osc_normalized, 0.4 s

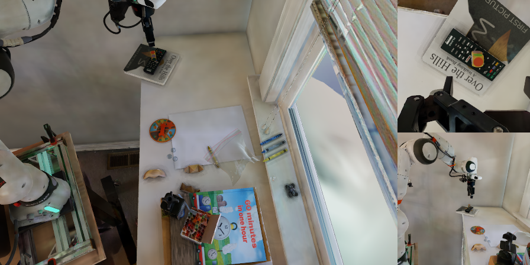R 567 291 147, 1 1 -100, 20 98 1, 88. Camera 405 -465 850, 20 41 -89, 90 -43 1

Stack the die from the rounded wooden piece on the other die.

[0.003, 0.000, -0.001, -0.008, -0.002, -0.001, -1.00]
